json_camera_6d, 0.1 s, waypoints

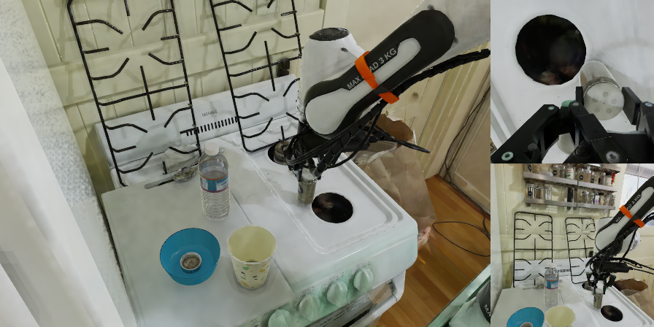R 150 28 886, 1 74 67, -99 10 -10, 42. Camera 681, 0 -74 -67
{"arm": {"position": [0.150, 0.028, 0.886], "rotation": [0.140, 0.660, -0.738, -0.990, 0.104, -0.095], "gripper": 0.042}}

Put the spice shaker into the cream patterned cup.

{"arm": {"position": [0.138, -0.015, 0.820], "rotation": [0.144, 0.660, -0.737, -0.990, 0.103, -0.101], "gripper": 0.002}}
